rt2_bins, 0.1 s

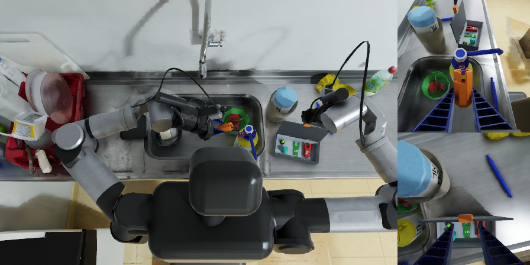R 349 -406 288, 34 -8 -94, -23 -97 0, 41. L 321 -64 304, 2 -81 -59, -100 -2 0, 28. Camera -18 29 1218, 33 0 -94, -1 -100 0

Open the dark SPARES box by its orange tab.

0 128 128 128 128 128 128 152 131 126 126 128 128 129 255
